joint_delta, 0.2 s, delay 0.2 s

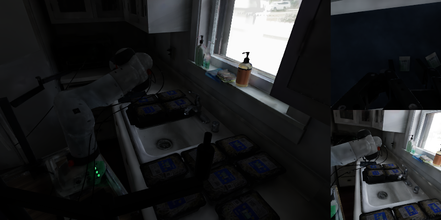R joints -1 71 71 -83 -69 105 14, 496 500 26, -1 -1 -100, -89 46 0, 36. Camera -92 -675 673, 54 66 -53, 78 -63 0

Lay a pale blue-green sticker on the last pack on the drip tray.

R506514491504492514506501
